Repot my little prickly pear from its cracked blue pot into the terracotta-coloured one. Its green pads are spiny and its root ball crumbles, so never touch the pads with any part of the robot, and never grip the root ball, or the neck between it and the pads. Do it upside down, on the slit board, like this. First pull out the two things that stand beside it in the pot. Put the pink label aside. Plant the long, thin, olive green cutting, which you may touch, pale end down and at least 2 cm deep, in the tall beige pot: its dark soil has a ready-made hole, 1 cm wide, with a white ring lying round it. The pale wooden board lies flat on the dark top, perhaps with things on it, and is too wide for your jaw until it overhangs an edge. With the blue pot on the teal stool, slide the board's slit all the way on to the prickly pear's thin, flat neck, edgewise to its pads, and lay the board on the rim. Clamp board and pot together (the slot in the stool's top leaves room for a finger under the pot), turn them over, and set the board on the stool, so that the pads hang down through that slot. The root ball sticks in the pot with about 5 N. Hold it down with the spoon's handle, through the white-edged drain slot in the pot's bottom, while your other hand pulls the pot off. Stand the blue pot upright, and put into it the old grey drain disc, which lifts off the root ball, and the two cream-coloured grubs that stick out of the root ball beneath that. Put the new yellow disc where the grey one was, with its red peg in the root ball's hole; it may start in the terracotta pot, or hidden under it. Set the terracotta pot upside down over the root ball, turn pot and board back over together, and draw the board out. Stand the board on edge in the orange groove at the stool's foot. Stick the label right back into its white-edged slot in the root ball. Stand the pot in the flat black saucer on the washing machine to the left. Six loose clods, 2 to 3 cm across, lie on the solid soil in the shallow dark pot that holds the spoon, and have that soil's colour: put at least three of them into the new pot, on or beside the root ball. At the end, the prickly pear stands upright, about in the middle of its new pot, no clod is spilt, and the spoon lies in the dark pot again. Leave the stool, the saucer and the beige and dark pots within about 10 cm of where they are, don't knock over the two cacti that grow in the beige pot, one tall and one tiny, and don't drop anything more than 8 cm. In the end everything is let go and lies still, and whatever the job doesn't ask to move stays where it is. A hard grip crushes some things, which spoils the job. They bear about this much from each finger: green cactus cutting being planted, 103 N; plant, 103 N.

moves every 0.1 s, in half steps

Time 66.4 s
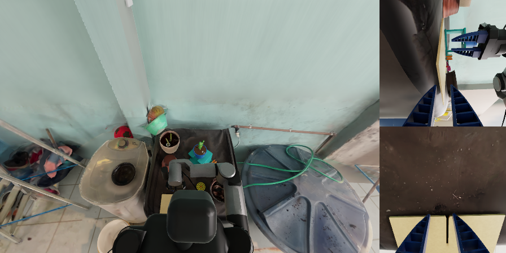C549 R485763331496600503600503501035e552687328 L470768287544500590503400498020e436710193

hold
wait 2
R507498502499498499500e503496500
R522496506500490494500e508488500
R545494513502482490500e520478501
R566492514500476489500e533468499
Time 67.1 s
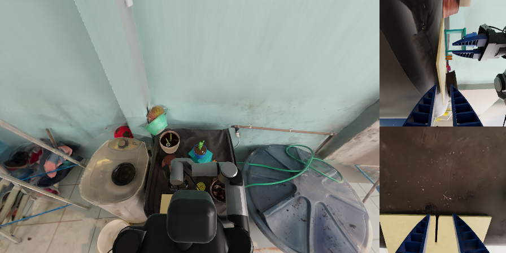C549 R492761332501600502599499511035e555684328 L470768287544500590503400498020e436710193

R582490516500470486500e541460497
R592486515499466484500e547456494
R600480510496464484500e551452490
R605478506492466486500e554450484
R603476501489468486500e553450480
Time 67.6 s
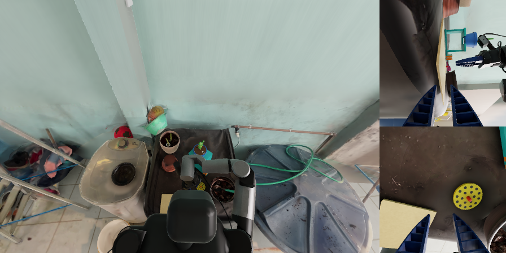C549 R517757334513599499589489543035e567672326 L470768287544500590503400498020e436710193

R598476496489470488500e551454479
R588476488489472491500e549458476
R577478485486476494500e543464476
R560482485487480495500e535472478
R544486488492486497500e527480482
